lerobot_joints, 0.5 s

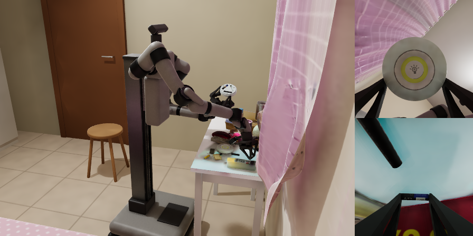R joints -39 11 -51 -61 -81 -26 -58, 593 -58 15, 31 -11 -94, 31 95 -1, 44. L joints 37 10 -5 -125 90 34 -67, 402 87 303, 39 -17 91, -72 56 41, 87. Torso joints 627. Base. Camera 730 -1480 728, -34 88 -34, 93 36 0
{"right_j1.pos": -38.6, "right_j2.pos": 10.9, "right_j3.pos": -51.1, "right_j4.pos": -61.1, "right_j5.pos": -80.8, "right_j6.pos": -25.7, "right_j7.pos": -57.8, "right_grip.pos": 48, "left_j1.pos": 37.5, "left_j2.pos": 10.1, "left_j3.pos": -4.9, "left_j4.pos": -124.6, "left_j5.pos": 89.8, "left_j6.pos": 33.6, "left_j7.pos": -66.8, "left_grip.pos": 96, "t1.pos": 627.1, "forward.pos": 0.0, "left.pos": 0.0, "turn_left.pos": 0.0}

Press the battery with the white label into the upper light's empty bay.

{"right_j1.pos": -39.9, "right_j2.pos": 17.1, "right_j3.pos": -53.9, "right_j4.pos": -72.9, "right_j5.pos": -72.9, "right_j6.pos": -25.3, "right_j7.pos": -63.0, "right_grip.pos": 43, "left_j1.pos": 37.5, "left_j2.pos": 10.1, "left_j3.pos": -4.9, "left_j4.pos": -124.6, "left_j5.pos": 89.8, "left_j6.pos": 33.6, "left_j7.pos": -66.8, "left_grip.pos": 78, "t1.pos": 627.1, "forward.pos": 0.0, "left.pos": 0.0, "turn_left.pos": 0.0}
